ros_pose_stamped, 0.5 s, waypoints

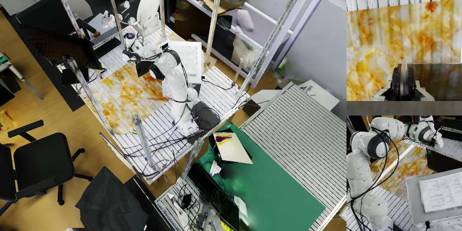R 658 3 216, 14 -1 -99, -6 -100 0, 13. Camera -579 590 1745, 35 -29 -89, -64 -77 0
pose: {position: {x: 0.6578, y: 0.0028, z: 0.2161}, orientation: {x: 0.997, y: -0.028, z: 0.070, w: 0.003}}
gripper: {position: 0.0131}

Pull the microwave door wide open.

pose: {position: {x: 0.7337, y: -0.0180, z: 0.2186}, orientation: {x: 0.988, y: -0.138, z: 0.070, w: 0.011}}
gripper: {position: 0.0000}
